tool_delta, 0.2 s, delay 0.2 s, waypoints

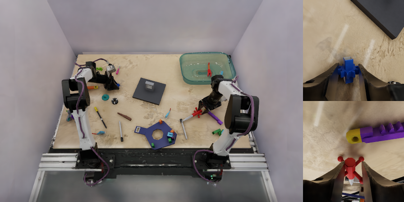R 304 917 442, -6 100 -3, 50 0 -87, 32. L -223 930 630, 84 50 20, 36 -25 -90, 35. Camera 954, 0 87 48, 100 0 0

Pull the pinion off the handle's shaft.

R502503485499501500501 L500499501496507500465
